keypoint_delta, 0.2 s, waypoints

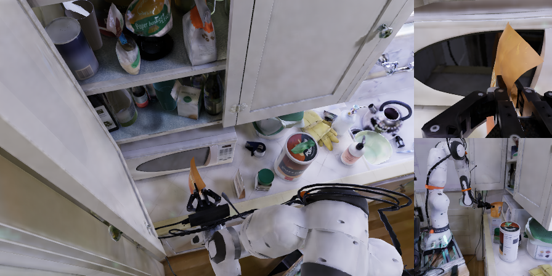R -35 1107 361, -32 21 92, 95 8 31, 8. Camera 1314, 0 89 45, 100 0 0

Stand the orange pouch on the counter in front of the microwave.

R502545498499498499484498495
